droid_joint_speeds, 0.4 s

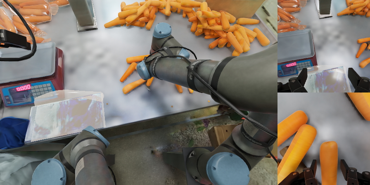R joints -57 -115 -111 -45 92 56, 534 -110 21, 0 0 -100, -39 -92 0, 56. L joints -46 -54 -110 -85 73 41, 373 364 431, 47 1 -88, 0 -100 -1, 87. Camera 76 1 752, 39 -1 -92, -3 -100 0

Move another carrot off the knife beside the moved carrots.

[0.00, 0.00, -0.01, 0.01, 0.00, 0.00, 0.84, 0.00, 0.00, 0.00, 0.00, 0.00, 0.00, 0.00]
